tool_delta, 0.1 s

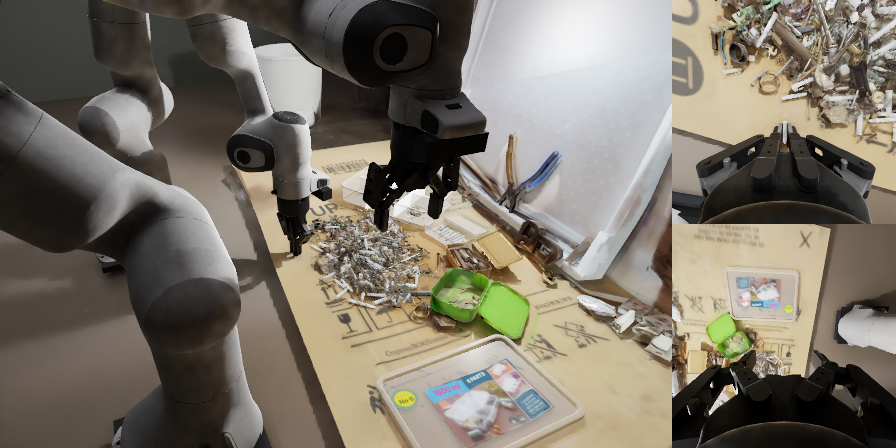R 108 345 570, -3 100 -1, -90 -3 -44, 85. L -99 628 904, -1 100 0, 61 0 -79, 6. Camera 647, 0 53 85, 100 0 0

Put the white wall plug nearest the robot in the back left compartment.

L498500487500500500494
